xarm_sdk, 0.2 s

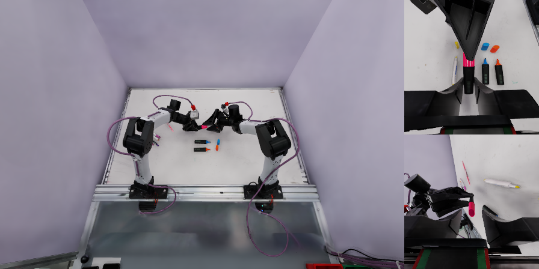R 365 -10 102, 32 84 -43, -5 -44 -90, 55. L 367 53 82, -1 -86 -50, -100 1 1, 26. Camera -170 9 975, 48 1 -88, 0 -100 -1
right.set_servo_cartesian([365.3, -10.1, 102.1, -115.9, -5.4, -18.1])
right.set_gripper_position(532)
left.set_servo_cartesian([366.6, 53.0, 82.2, 178.4, -59.9, -89.1])
left.set_gripper_position(250)

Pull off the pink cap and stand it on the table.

right.set_servo_cartesian([367.9, -4.6, 105.9, -114.8, -7.1, -18.2])
right.set_gripper_position(539)
left.set_gripper_position(147)
